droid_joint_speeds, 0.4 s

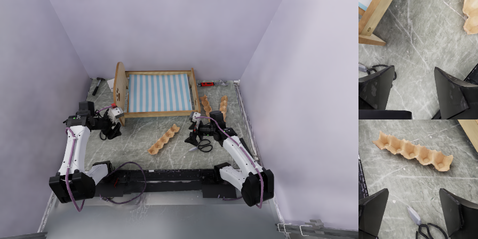R joints 18 57 38 -27 -47 -32, 202 -121 154, 23 85 -48, 95 -29 -7, 81. L joints 10 59 56 -64 38 55, 212 260 174, 41 -55 -72, -80 -60 1, 65. Camera -193 -20 974, 51 -5 -86, 0 -100 6

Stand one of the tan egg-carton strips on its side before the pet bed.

[0.28, 0.71, 0.45, -0.37, -0.08, -0.74, 0.07, 0.00, 0.00, -0.01, 0.01, -0.01, 0.00, 0.25]
